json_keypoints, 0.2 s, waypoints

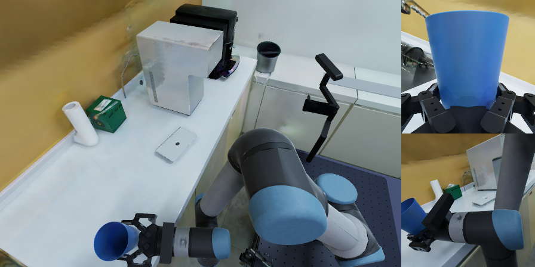R 540 396 112, 93 36 -2, 35 -88 32, 70. Camera 258 482 753, 27 -62 -73, -92 -40 0
{"arm": {"points": [427.8, 352.6, 114.8, 524.0, 435.7, 98.0, 555.4, 356.2, 126.5]}}

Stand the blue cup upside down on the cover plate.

{"arm": {"points": [435.3, 303.8, 138.2, 542.5, 359.9, 118.2, 555.5, 324.2, 151.2]}}
